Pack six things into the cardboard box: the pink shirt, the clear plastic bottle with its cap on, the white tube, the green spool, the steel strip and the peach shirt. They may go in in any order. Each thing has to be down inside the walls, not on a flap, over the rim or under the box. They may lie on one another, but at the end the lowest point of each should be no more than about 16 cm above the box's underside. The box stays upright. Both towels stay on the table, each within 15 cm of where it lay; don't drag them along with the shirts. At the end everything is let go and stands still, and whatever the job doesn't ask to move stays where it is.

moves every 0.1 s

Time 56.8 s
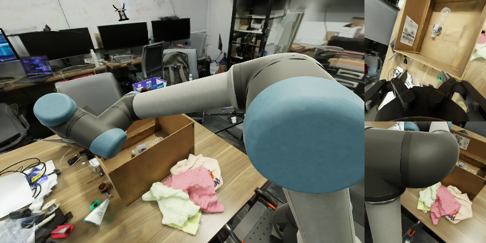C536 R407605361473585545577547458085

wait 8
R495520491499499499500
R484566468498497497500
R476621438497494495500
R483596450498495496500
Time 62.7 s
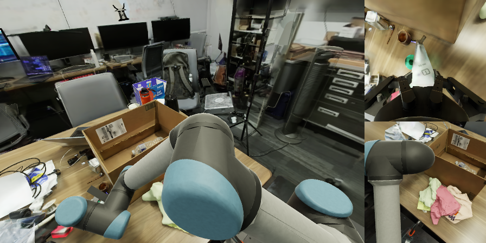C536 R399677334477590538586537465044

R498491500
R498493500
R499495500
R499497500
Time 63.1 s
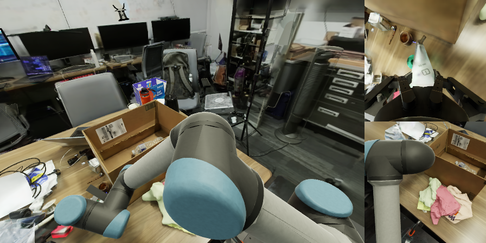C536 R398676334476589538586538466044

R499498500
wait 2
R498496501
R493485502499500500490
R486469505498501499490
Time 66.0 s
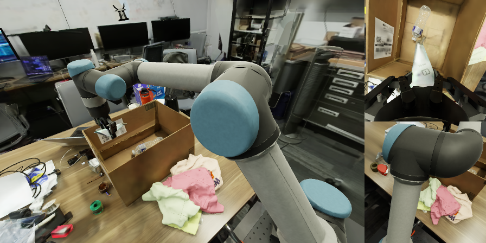C536 R416610387499600505580504441043

R507501508
hold
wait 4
R497521502
R490570508497500497490
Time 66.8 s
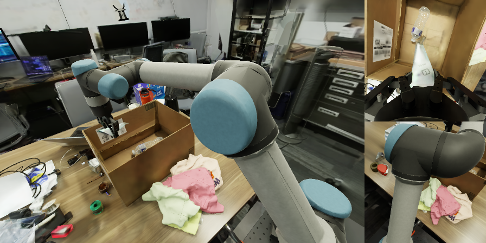C536 R416614388499600504580503441043

R488631512494500495490
R492607510494500495490
R500620505494500495490
R506620501494500495490
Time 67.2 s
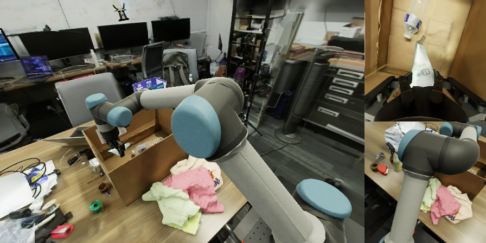C536 R414653391504600497580495441043

R507607500495500496490
R507564499497500497490
R504527499
R503522499
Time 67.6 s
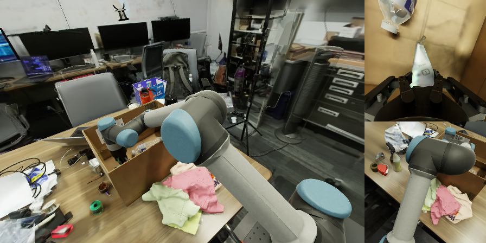C536 R415676391507600494580491441043

R502507500
R502506500
R502506500
R502506500
R501504501
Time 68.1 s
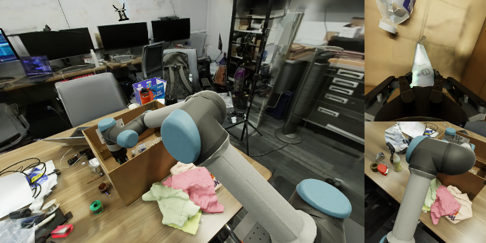C536 R416677390508599494580490441043

R501503501
R500502501
hold
hold
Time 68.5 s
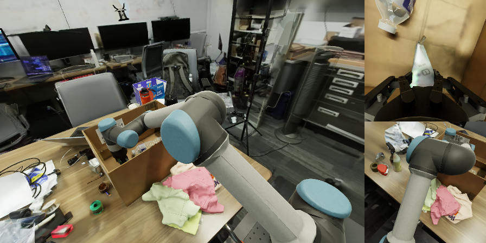C536 R416677391508599494580490441043

R500501500500500500540
R500501500500500500540
R500500500500500500540
R500500500500500500535
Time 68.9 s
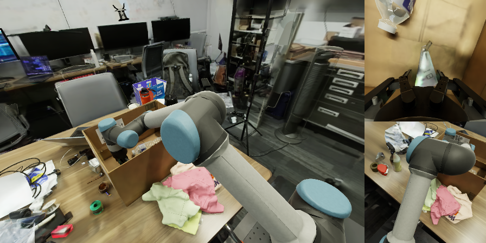C536 R416677391508599494580490441062

R500500500500500500523
R500500500500500500511
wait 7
R500496500
R500493500
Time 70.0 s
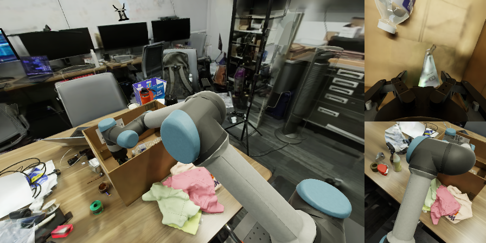C536 R416677391508599493580489441085

R500487500
R499481500
R498477501
R498478501
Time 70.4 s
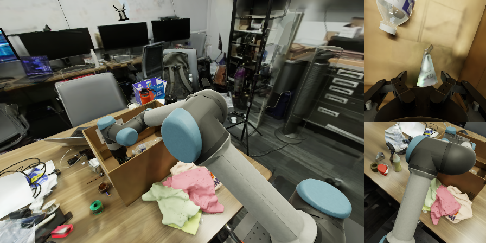C536 R416674390509599493580489441085

R498479501
R498484501
R498487501
R498490502
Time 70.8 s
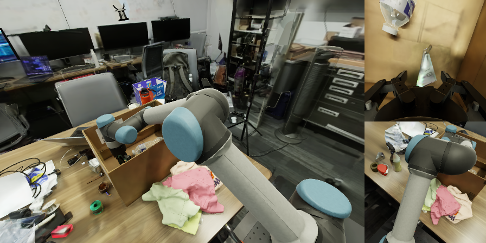C536 R417672390509599493580489441085

R498490502
R498491501
R498491501
R498493501
R499496500
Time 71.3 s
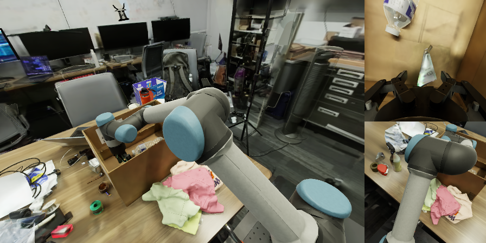C536 R416670391508599493580490441085

R499498500
hold
hold
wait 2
R494468502503494502500
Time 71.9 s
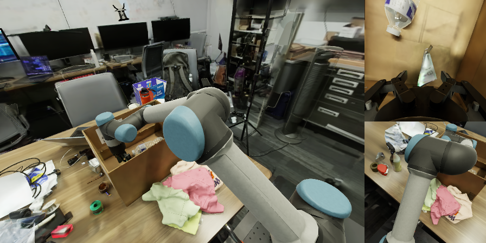C536 R416669391508600494580490441085

R486395505512482507500
R484329504520472510500
R490370501516479507500
R498409497511486504500
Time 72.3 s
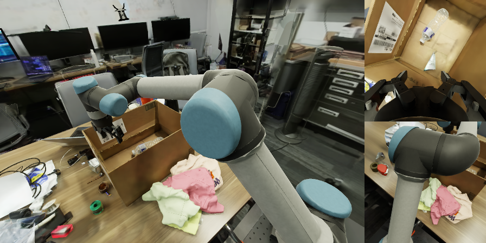C536 R412624392498599513593507463085

R500467497504495501500
R500475497503496501500
hold
R499502499
R499502499
R499502499
R500502499
R500502500
R500502500
hold
R500502500
R500502500
R500502500
hold
R497502498501497500500
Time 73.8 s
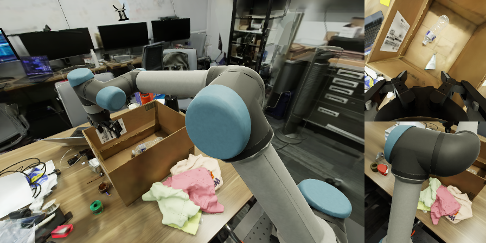C536 R412616391496599516594509468085

R488504491506489501500
R477505480514478501500
R468505468521469501500
R464501458525464501500
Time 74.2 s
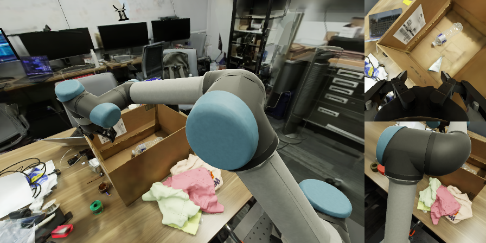C536 R403618384489594532599513498085

R466495451527463500500
R471489447528465500500
R479485449526470499500
R486485457522477500500
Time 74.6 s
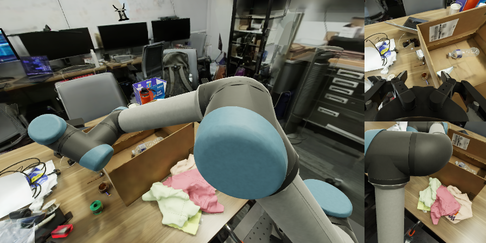C536 R393617365472580553591504542085

R493486472514486500500
R498489487507494501500
R500491497
R501492500
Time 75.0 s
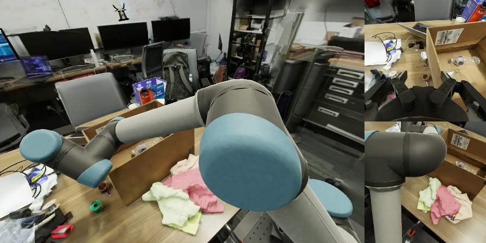C536 R391616360468575557587500550085

R501493500
R501493500
R501493500
R501494500
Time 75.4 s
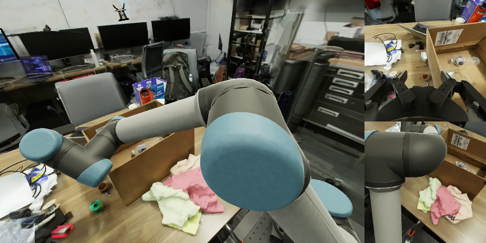C536 R392615360467575557587500550085

R500497500
R500498500
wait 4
R498507498
R495526492501498500500
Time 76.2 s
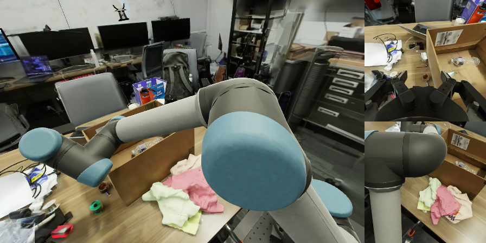C536 R391615360466575557587501550085

R492554483502496501500
R493581473504494501500
R498597466504493502500
R506603462505492502500
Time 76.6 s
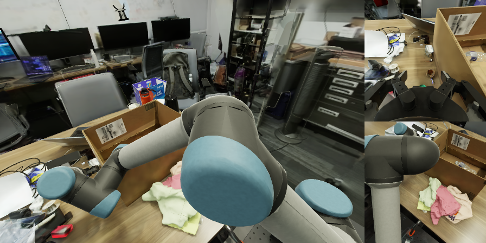C536 R389640350460571558583501556085

R514600462504493502500
R519589465504494501500
R520572471503495500500
R516549481503496499500
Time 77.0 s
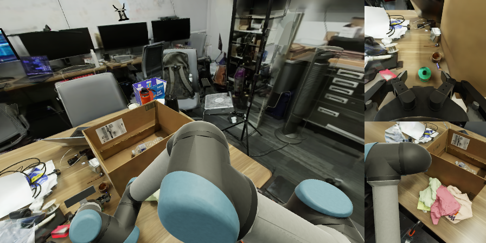C536 R395667339453567558578501562085

R509527491
R505514497
R503510499
R503509499
R502509499
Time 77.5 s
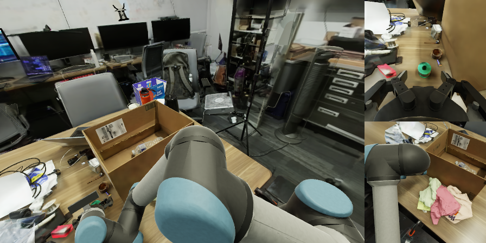C536 R396671337453566558578500563085

R502509499
R501506499
R501503500
hold
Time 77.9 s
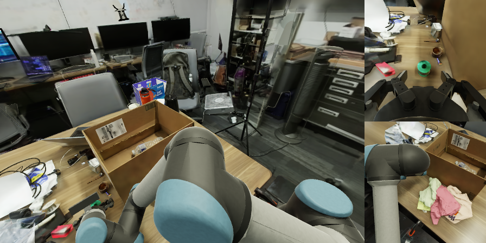C536 R396672337453567558578499563085

hold
hold
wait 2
R498503502499500500483
R496506504499500500483
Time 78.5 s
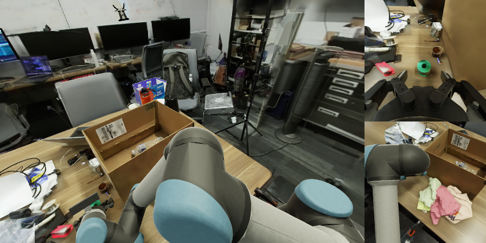C536 R396673337453567558577500563077

R494510507499500500484
R493511509
R492512510
R492512510
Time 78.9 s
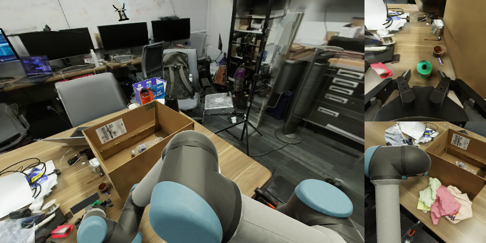C536 R394677340453567557577500563068

R494509508
R494508508
R494508508
R493510510
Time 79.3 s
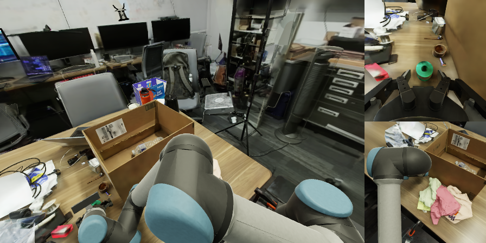C536 R392680342453567557577500563068

R494509509
R494508508
R495506506
R496505506
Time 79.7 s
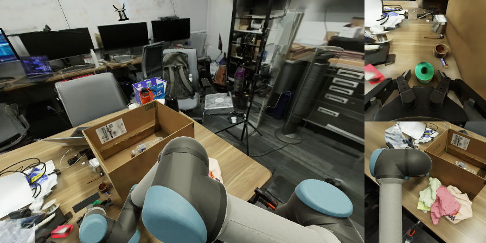C536 R390684344453567557577500563068

R496504506
R496505506
R497503505499500501460
R499501503499500501460
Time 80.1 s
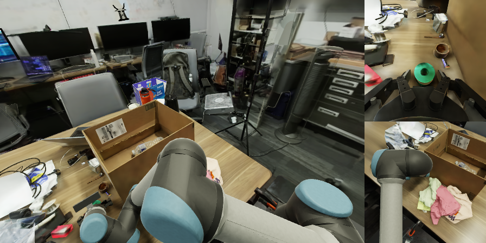C536 R389686346453567557577500563060

R500499502500500500460
R500498502500501500460
R500498502500501500460
R499498501500500501460
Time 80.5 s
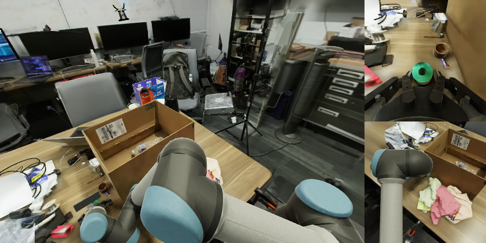C536 R389686346453568557578500563050

R499498500500500500460
hold
hold
R500498501
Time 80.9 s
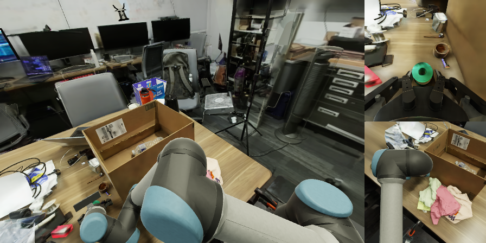C536 R389686346454568557578500563050

R500498500
R500492500
R500486500
R500481500
R499480500
R499485500
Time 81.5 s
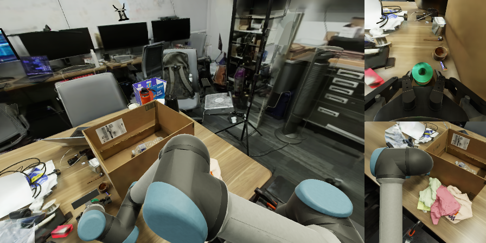C536 R389681346454568557578500563050

R499491500
R499495500
R499495500
R499497500
